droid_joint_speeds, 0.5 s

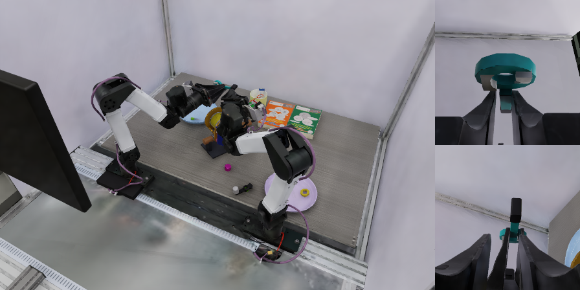R joints 61 81 41 55 54 60, 296 -12 317, 98 10 16, 18 -28 -94, 25. L joints -34 84 31 66 -11 -98, 352 65 291, 90 -37 22, -12 26 96, 10. Camera -623 -412 1006, 65 33 -69, 45 -89 0

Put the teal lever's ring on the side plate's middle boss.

[0.01, 0.02, 0.00, -0.04, 0.03, 0.11, 0.72, 0.00, 0.00, 0.00, 0.00, 0.00, 0.00, 1.00]
